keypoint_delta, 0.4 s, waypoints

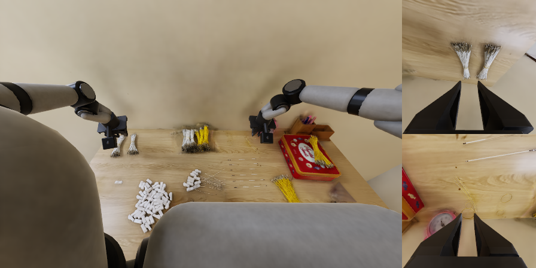R 263 468 453, 1 99 13, -100 0 8, 24. L -355 445 426, -5 97 25, -98 0 -22, 33. Base. Camera 543, 0 72 70, 100 0 0

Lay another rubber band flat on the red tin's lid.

R630484433495500499506500501 L500500500505500501496500499 B500500499
